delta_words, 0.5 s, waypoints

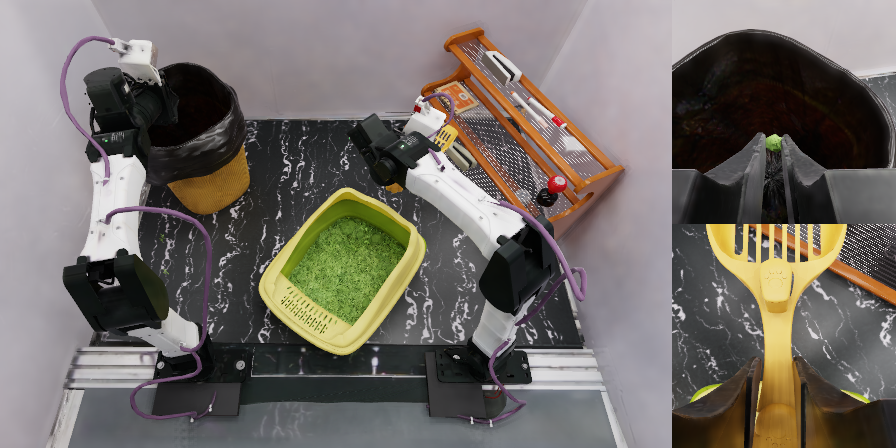R 149 717 565, 43 57 70, 82 7 -56, 24. L -350 603 661, 13 24 96, 99 1 -13, 13. Camera 956, -1 86 50, 100 1 0

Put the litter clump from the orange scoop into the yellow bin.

R right 119 down 8 away 53 tipaway 1 cw 19 tipright 7 close 24 L left 9 up 13 away 4 tipaway 3 ccw 3 tipright 1 open 17
